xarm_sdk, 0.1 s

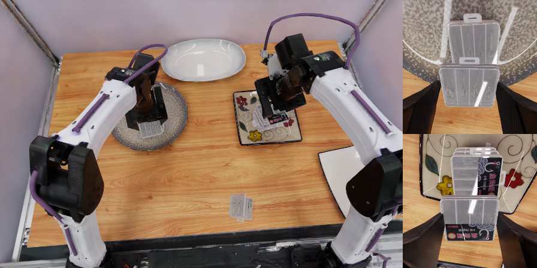R 413 -184 137, 29 10 -95, 30 -95 -1, 65. L 406 196 81, 24 9 -97, 25 -97 -3, 66. Camera 50 43 795, 40 -1 -91, -2 -100 0
right.set_servo_cartesian([413.2, -184.1, 136.8, -179.5, -18.0, 17.1])
right.set_gripper_position(634)
left.set_servo_cartesian([405.5, 196.3, 81.1, -178.4, -14.6, 14.0])
left.set_gripper_position(638)

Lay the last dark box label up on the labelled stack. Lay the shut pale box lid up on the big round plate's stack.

right.set_servo_cartesian([434.4, -184.9, 140.2, -179.7, -16.9, 17.8])
right.set_gripper_position(496)
left.set_servo_cartesian([427.4, 197.1, 83.2, -179.3, -13.5, 15.3])
left.set_gripper_position(496)
